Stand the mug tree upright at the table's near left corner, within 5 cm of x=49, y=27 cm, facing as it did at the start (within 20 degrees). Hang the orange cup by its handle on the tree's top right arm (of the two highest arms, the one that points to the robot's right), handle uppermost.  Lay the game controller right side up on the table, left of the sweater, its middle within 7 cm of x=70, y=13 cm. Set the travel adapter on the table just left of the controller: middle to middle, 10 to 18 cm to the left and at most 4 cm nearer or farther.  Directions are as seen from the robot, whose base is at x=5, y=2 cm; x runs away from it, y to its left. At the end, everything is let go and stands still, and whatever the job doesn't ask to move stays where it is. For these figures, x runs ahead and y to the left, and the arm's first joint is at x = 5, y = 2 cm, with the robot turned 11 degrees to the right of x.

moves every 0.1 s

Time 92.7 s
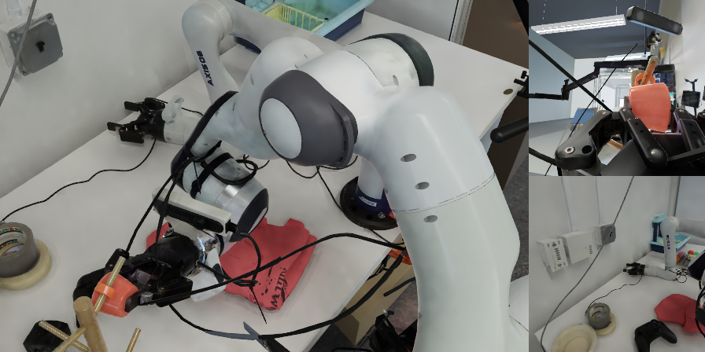C544 R445668367459456420411499546043e520599387

R500501500500499500531
R500501500500499500523
R500501501500499500514
R500501501500499500505
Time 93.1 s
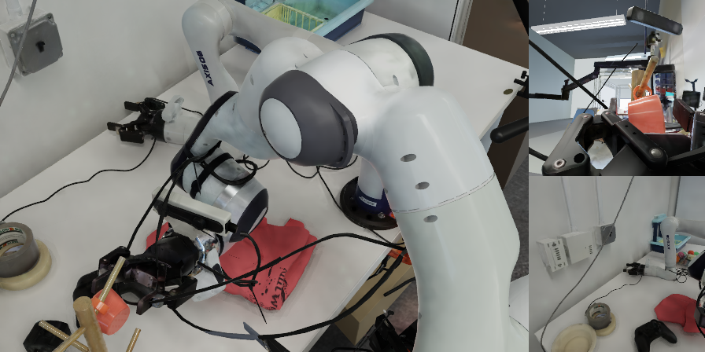C544 R445668367459456420411499546071e520599387

hold
hold
hold
hold
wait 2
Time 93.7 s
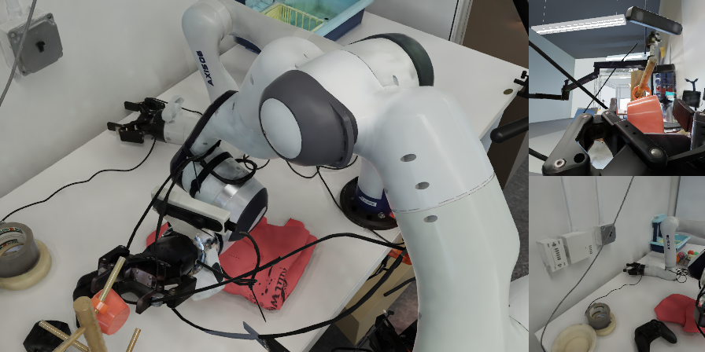C544 R444668368459456420411499546071e520599387

hold
R502503502
R503505504
R507508512
R510510519
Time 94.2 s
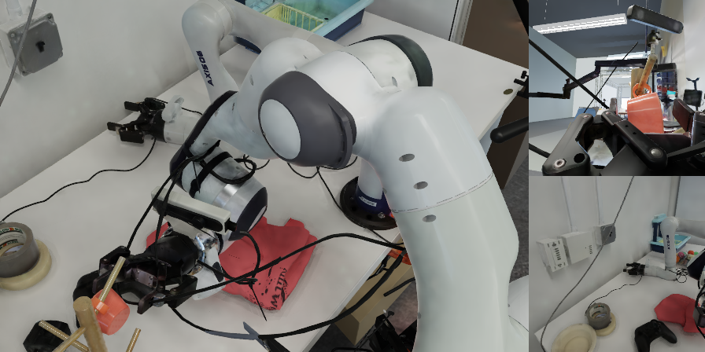C544 R445670369460457419411499545071e520600388

R514508529
R518505535
R520495538499500501509
R519488536499500501509
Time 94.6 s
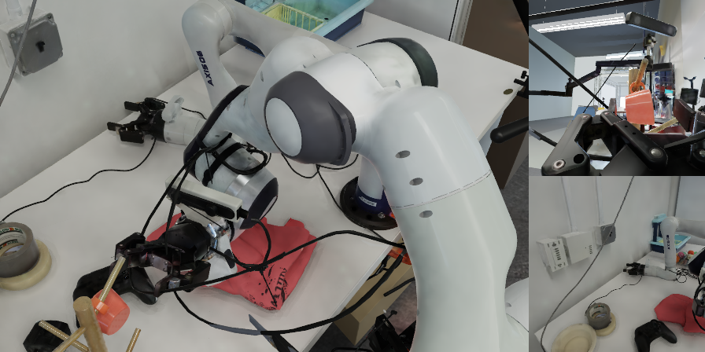C544 R450671378459457420411499546076e522602391

R516485530499500501507
R515479527499499501506
R515475526499499501506
R513476521499499501506
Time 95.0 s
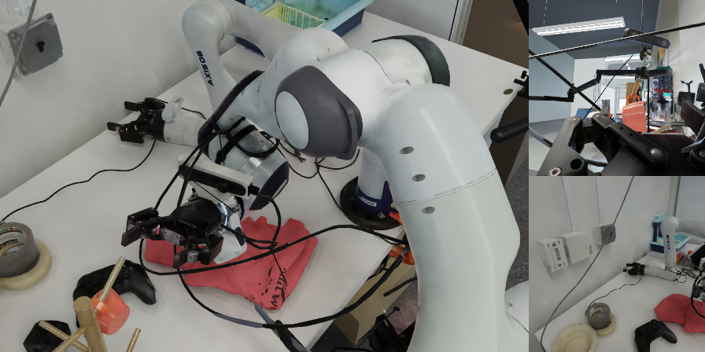C544 R453666387459456420411499546086e526602393

R511478516
R508484508
R506489502
R505492499
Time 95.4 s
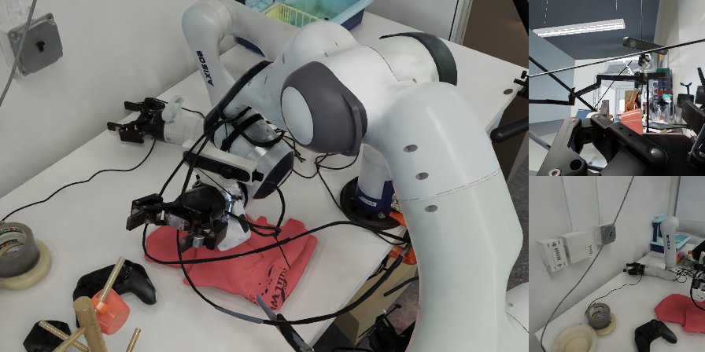C544 R455663390459456420411499546088e527602394

R504493498
R504493498
R504493498
R503494498
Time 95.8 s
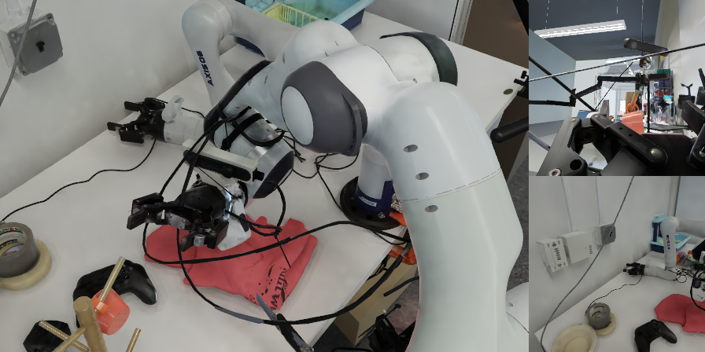C544 R455662390460455420411499545088e527601394

R503496498
R502498498
R501499497
R500500497
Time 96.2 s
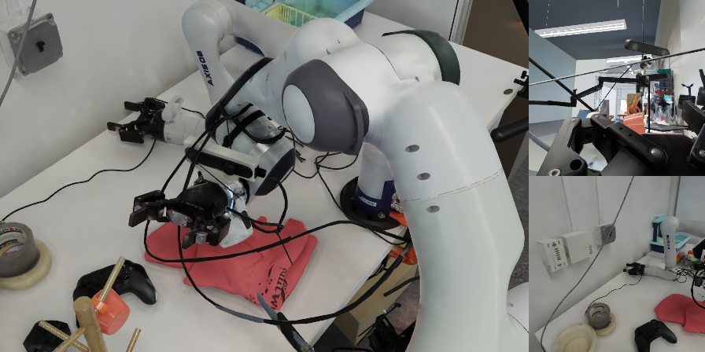C544 R456661390460456420411499545088e528600393

R499501497
hold
hold
hold
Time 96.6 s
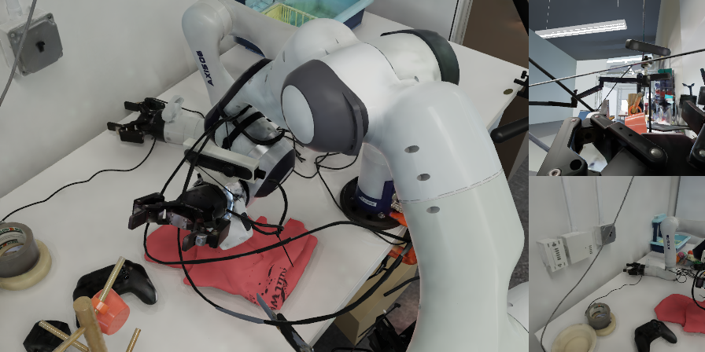C544 R456662389460456420411499545088e527600393

hold
hold
hold
hold
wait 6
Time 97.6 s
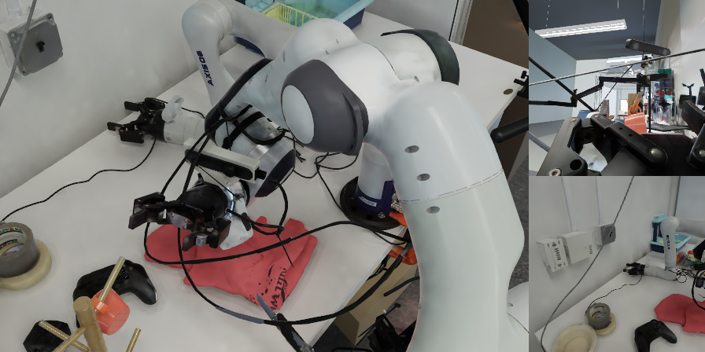C544 R456662389460456420411499545088e527600393

hold
hold
hold
hold
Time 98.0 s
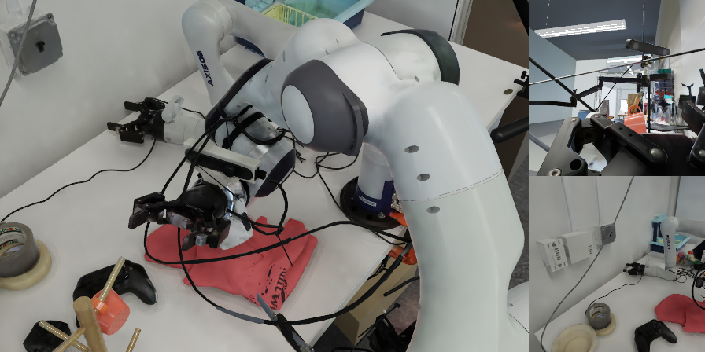C544 R456662390460456420411499545088e527600393

hold
hold
hold
hold
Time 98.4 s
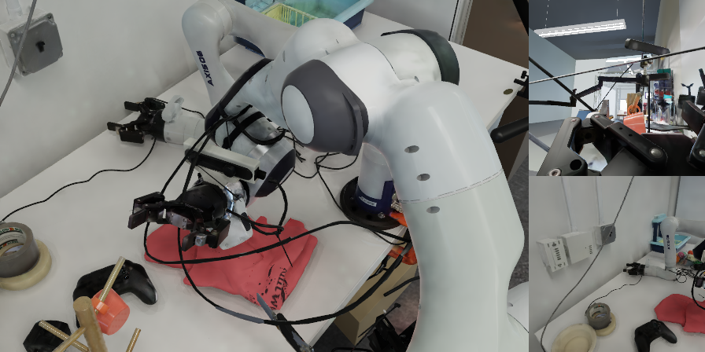C544 R456662390460456420411499546088e527600393

done
